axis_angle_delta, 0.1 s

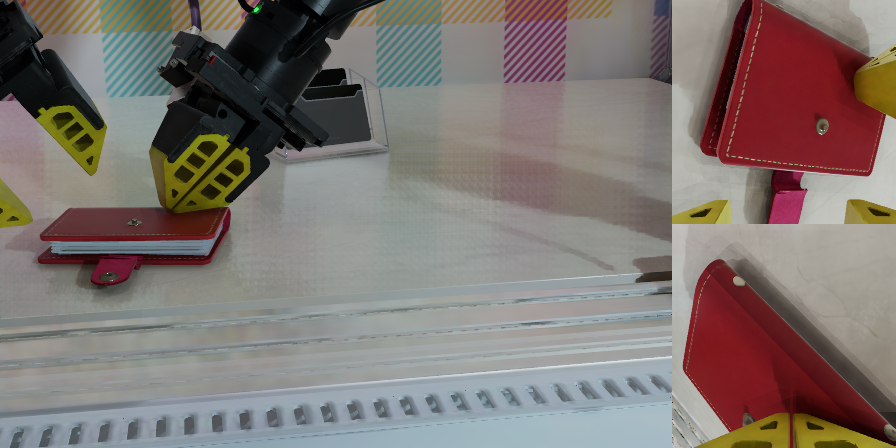R 172 78 28, -21 62 -76, 25 -72 -65, 0. L 117 146 54, 34 -50 -80, 10 -82 56, 40. Camera -390 60 180, 94 -14 -30, -15 -99 -1

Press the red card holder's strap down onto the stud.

right position: -0.1 -0.1 -0.6; rotation: -0.54 0.63 0.56 1.3; gripper: 0.1
left position: -1.6 -0.4 -0.4; rotation: -0.64 0.67 -0.38 15.6; gripper: 4.2
